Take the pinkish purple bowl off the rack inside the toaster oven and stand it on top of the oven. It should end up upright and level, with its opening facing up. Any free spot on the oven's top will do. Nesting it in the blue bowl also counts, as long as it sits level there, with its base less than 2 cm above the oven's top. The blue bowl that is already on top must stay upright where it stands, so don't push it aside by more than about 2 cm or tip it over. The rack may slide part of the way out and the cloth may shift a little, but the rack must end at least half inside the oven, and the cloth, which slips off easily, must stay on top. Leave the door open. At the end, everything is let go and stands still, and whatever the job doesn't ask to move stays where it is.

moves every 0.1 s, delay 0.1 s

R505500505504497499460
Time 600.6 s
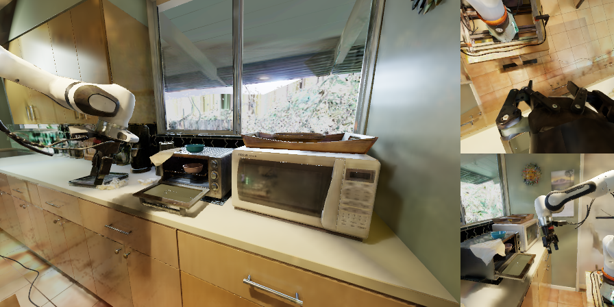C510 R378550382468593482427488567088e361464282

R509500510507495497460
R521499522516488494460
R531498531523482491465
R539497537528478489474
R541496538530476488483
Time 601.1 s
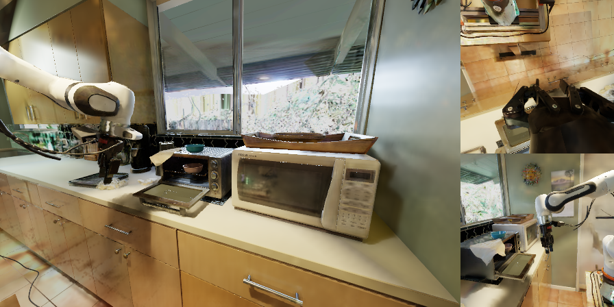C510 R385550391476597497418481554048e361464281

R542496538531475488493
R541496538532474487500
R539496538532474487500
R536496538532474488500
R533495537532475489500
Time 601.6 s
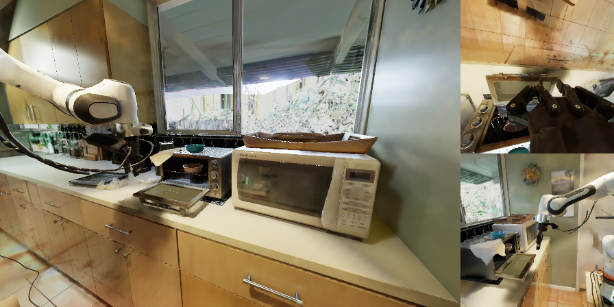C510 R402549408487593534403482514041e364464279

R532495536532475489500
R533496538531479488500
R536497540530482487500
R542498547529490487500
R548499553528496487500
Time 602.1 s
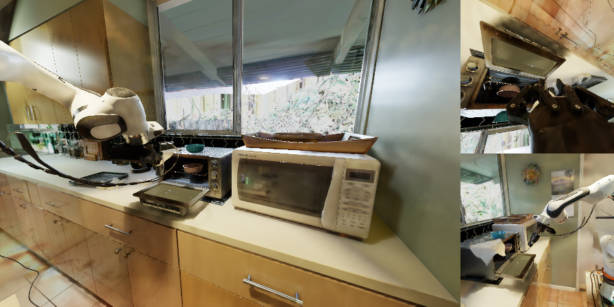C510 R413546421487577563401493488041e371464281

R548499553525501487500
R547497553523503487500
R546495552522503487500
R546493552522503487500
R542492545518503487500
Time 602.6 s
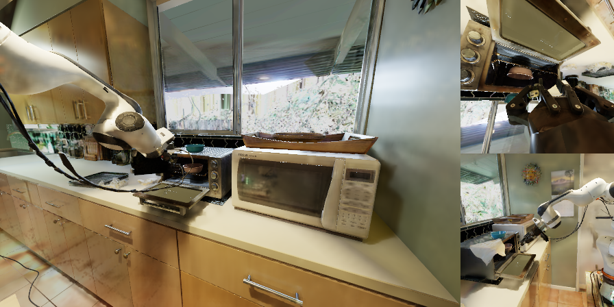C510 R427547435496554584401507491041e378464293

R536492539515503489500
R524494529509501492500
R515495521505500494500
R509495514503500496500
R507494510502500497500
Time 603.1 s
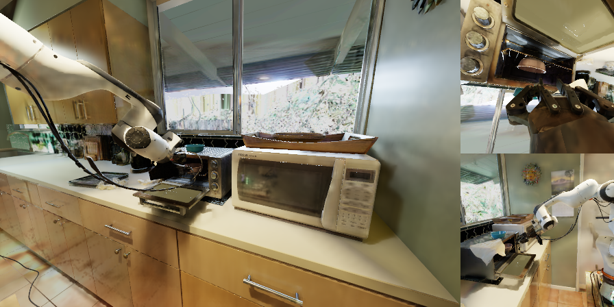C510 R434546443502545589401515494041e378465303

R506494508502500498500
R505495507
R505496506
R503499505
R501500503
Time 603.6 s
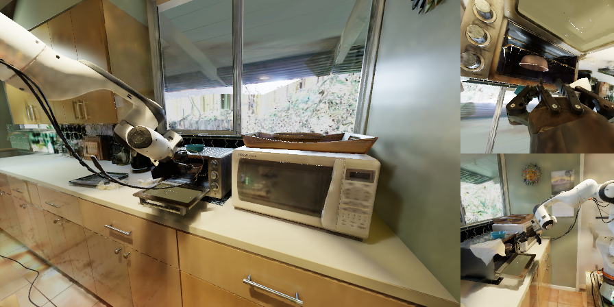C510 R436545445503543590402517495041e378465305

hold
hold
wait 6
R499502504
R499505509
R498511521
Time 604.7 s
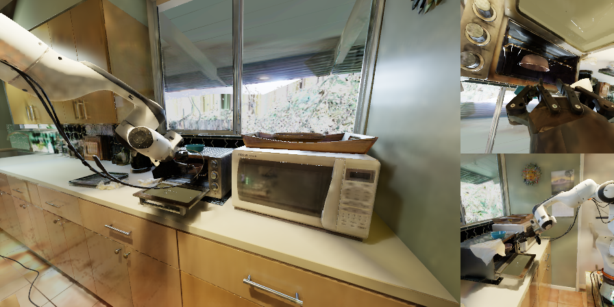C510 R435545446502543590402517495041e377466308

R498518533
R499523539
R500526542
R502525539
R503522534
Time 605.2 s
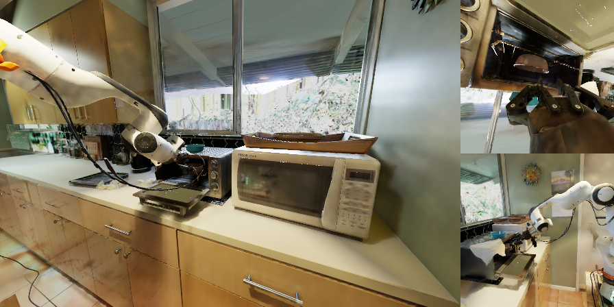C510 R434550456502542591401516494041e375468317

R504519529
R504516525
R504512519
R504511516
R504510514
